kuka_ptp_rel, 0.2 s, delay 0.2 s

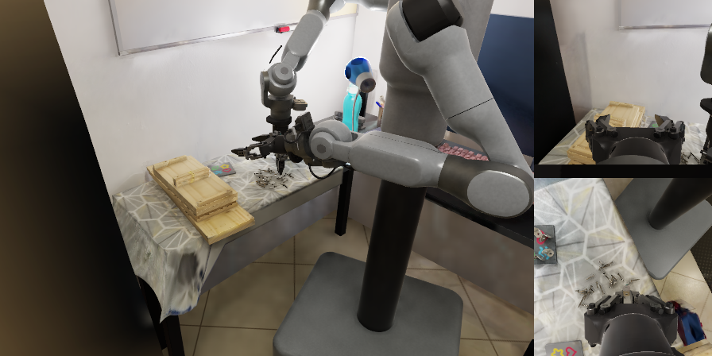R joints 27 80 -96 91 -33 38 -46, 373 32 51, -1 0 -100, -66 75 0, 15. L joints 98 -74 -33 -129 -12 18 2, 410 200 211, 94 -18 -29, -17 -98 3, 89. Camera -87 1044 682, 39 -77 -51, -89 -45 0

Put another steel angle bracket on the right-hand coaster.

R: PTP_REL {A1 0.00, A2 0.01, A3 0.07, A4 -0.01, A5 0.01, A6 0.03, A7 -0.03}
R: GRIP(0.0)
